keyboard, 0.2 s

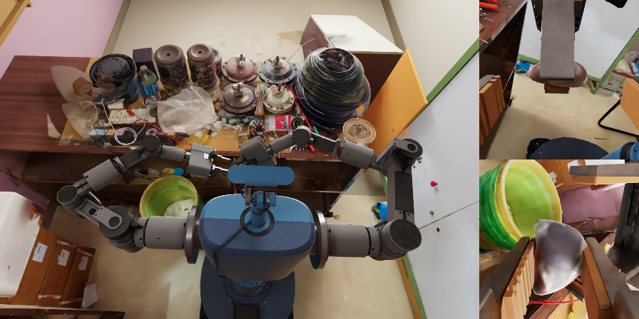R -18 989 503, -85 49 -19, -52 -81 27, 20. L -49 985 501, 95 30 -9, 2 -34 -94, 56. Camera 1131, 0 88 47, 100 0 0

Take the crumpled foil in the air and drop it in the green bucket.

R> x12 L> a1 f1
